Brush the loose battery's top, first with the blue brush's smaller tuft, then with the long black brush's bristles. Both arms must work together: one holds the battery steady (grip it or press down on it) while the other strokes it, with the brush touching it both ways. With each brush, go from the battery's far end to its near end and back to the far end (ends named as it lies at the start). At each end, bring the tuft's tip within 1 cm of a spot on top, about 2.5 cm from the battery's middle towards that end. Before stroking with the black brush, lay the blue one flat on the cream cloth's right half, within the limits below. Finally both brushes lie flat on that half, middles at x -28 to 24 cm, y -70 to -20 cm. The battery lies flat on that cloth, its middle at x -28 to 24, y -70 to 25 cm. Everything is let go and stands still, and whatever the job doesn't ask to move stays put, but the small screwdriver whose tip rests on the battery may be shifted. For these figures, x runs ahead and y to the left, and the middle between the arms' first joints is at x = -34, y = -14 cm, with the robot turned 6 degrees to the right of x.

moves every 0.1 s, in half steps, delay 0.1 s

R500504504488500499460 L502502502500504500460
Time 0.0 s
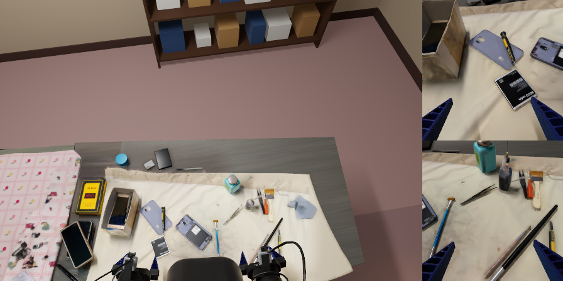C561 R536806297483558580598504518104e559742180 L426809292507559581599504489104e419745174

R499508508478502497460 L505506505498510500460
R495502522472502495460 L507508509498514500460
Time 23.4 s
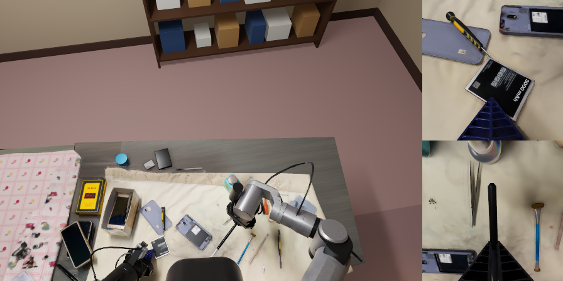C561 R516812324495600504577506437009e575728290 L434830300543564564583500444000e380746207

R435492522508500497491
R435492522506502497491
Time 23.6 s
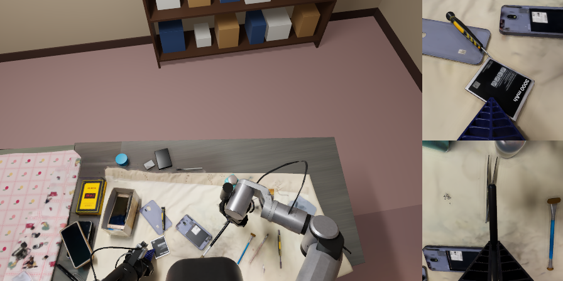C561 R511811325495600506577508437009e571728292 L434830300543564564583500444000e380746207

R435492524506502497491
R435494524508502497491
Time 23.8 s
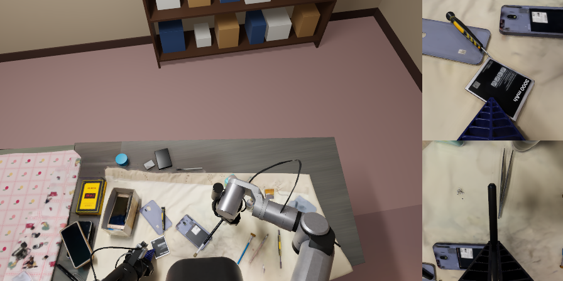C561 R504811328496600508577508436009e565729295 L434830300543564564583500444000e380746207

R437494524508502497491e438514512
R435494524508502497491e434512510
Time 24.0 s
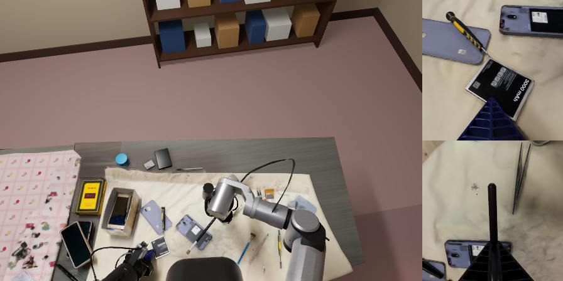C561 R496810331498599512576509436009e557730297 L434830300543564564583500444000e380746207

R433494522508502499492
R435494522510502497491
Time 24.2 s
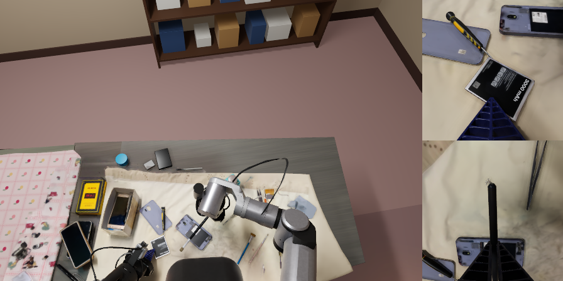C561 R491810332498599514576510436009e552731297 L434830300543564564583500444000e380746207

R435496522511502495491
R441496519511502495491
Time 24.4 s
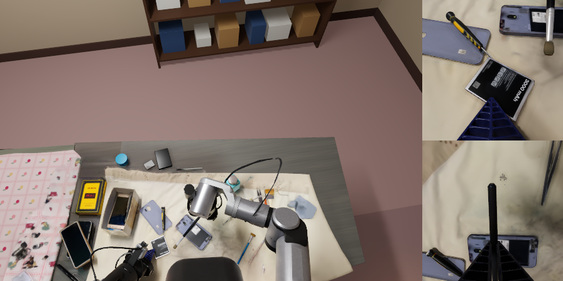C561 R484809334500598518576512436009e545730298 L434830300543564564583500444000e380746207

R462496513508502497491
R471496508508502497491
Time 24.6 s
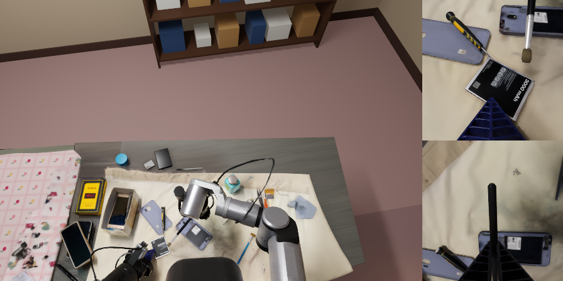C561 R478809336501598521575513436009e538730298 L434830300543564564583500444000e380746207

R471496508508502497491
R469496504508500497491
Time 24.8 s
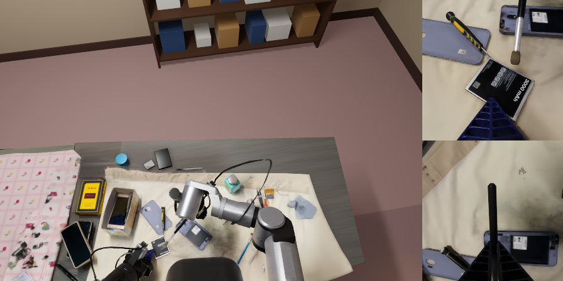C561 R475809336502597524575514435009e536730298 L434830300543564564583500444000e380746207

R477498505508502497491
R481498504506502499491
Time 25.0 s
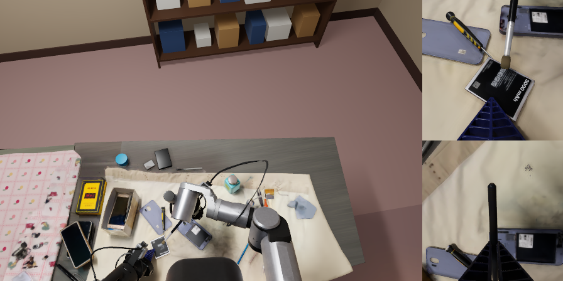C561 R473809337503596526575515435009e533730298 L434830300543564564583500444000e380746207

R485498504
R487498504504500499491
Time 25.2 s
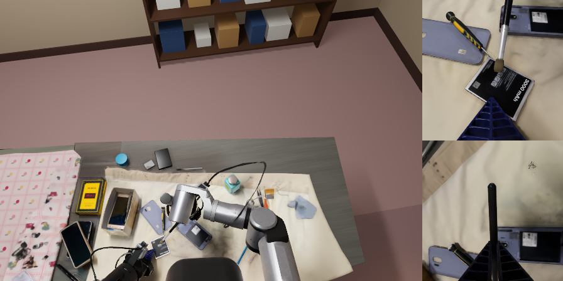C561 R471809337503596528574516435009e531730298 L434830300543564564583500444000e380746207

R488498502
R488498502504500499491
